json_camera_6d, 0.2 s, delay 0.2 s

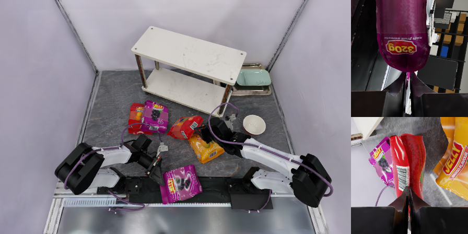R 106 58 926, -31 -29 90, 40 83 40, 1. L -59 292 868, 82 56 3, 22 -28 -93, 2. Camera 973, -3 -50 -87
{"right": {"position": [0.106, 0.058, 0.926], "rotation": [0.863, -0.485, 0.143, 0.397, 0.825, 0.401], "gripper": 0.001}, "left": {"position": [-0.059, 0.292, 0.868], "rotation": [0.520, -0.776, 0.358, 0.223, -0.281, -0.933], "gripper": 0.002}}

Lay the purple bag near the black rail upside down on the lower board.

{"right": {"position": [0.099, 0.037, 0.903], "rotation": [0.864, -0.474, 0.170, 0.355, 0.813, 0.461], "gripper": 0.000}, "left": {"position": [-0.059, 0.285, 0.831], "rotation": [0.511, -0.767, 0.389, 0.274, -0.283, -0.919], "gripper": 0.000}}
